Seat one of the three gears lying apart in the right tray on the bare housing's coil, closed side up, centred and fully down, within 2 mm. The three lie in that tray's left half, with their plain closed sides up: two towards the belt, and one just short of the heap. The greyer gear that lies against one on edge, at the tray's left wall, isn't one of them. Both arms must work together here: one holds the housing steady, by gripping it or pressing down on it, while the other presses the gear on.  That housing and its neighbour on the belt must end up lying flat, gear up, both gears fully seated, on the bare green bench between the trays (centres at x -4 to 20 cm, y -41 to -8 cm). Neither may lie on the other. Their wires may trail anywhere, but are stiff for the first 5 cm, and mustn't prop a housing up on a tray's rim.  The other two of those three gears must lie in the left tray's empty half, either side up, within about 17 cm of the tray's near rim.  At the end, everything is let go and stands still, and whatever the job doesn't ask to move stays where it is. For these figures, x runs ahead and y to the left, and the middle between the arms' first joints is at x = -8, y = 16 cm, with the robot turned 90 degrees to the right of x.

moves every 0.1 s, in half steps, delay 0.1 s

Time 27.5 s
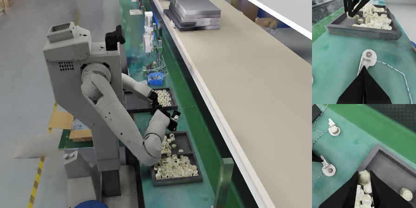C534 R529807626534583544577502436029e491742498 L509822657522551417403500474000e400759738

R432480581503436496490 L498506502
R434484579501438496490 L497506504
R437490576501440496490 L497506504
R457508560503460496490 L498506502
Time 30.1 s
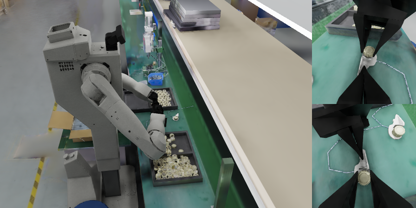C534 R509820648507581558599501487029e496749512 L509822657523551417403500474000e400759738

R497518495 L498506502
R497520493 L498506502
R497514495e486512498 L497506504
R497514495e486512498 L497506504
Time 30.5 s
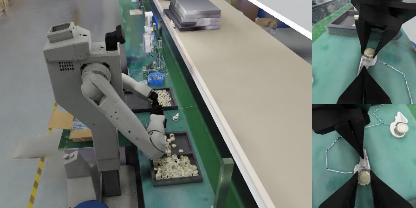C534 R509821648507581558599501487029e495749512 L509822657523551417403500474000e400759738

R495516495 L497506504
R497514493 L498506502
R497514493 L498506502
R497514493 L497506504
R497514493 L497506504
R497514493 L498506502
R497510495 L498506502
R498506498 L497506504
R500502498 L498506502
R500498500 L498506502
R500498500498500500520 L498506502
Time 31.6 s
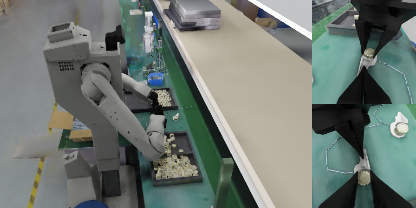C534 R509821648507581558599501487029e494750512 L509822657523551417403500474000e400759738

R502498500500500500520 L497506504
R500498500500500500514 L497506504
L498506502
L498506502
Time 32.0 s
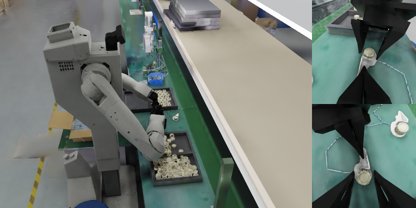C534 R509821648507582557599501487046e494750512 L509822657523551417403500474000e400759738

L497506504
L498506502
R500478500498500500500 L498506502
R502456500496498499500 L497506504
R505426495494494501500 L497486504506510499500
R516406484492494499500 L497466506511518495500
R531420452492494497500 L497436504517534492500
